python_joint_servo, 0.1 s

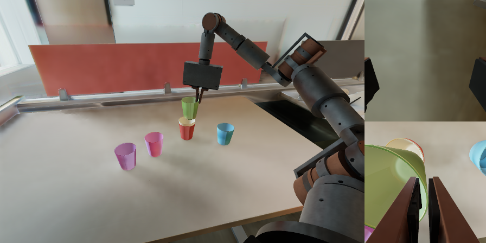R joints 23 37 12 -60 93 118 75, 638 -501 204, 4 8 -100, -78 -62 -8, 6. L joints -63 -91 92 -99 14 50 -20, 439 501 -473, 40 9 -91, 1 -100 -9, 72. Torso joints 232. Base. Head -36 29. Camera 129 -41 476, 70 -52 -48, -59 -81 0
right.servo_j([0.395, 0.653, 0.208, -1.050, 1.623, 2.060, 1.303])
right.gripper.move(0.006)
left.servo_j([-1.093, -1.597, 1.612, -1.730, 0.250, 0.873, -0.348])
left.gripper.move(0.072)
torso.move(0.232)
base.move(0.000, 0.000, 0.000)
head.move(-0.628, 0.500)

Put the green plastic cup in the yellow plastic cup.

right.servo_j([0.392, 0.680, 0.206, -1.014, 1.606, 2.053, 1.326])
right.gripper.move(0.000)
left.gripper.move(0.071)
base.move(0.000, 0.000, 0.002)
head.move(-0.626, 0.498)
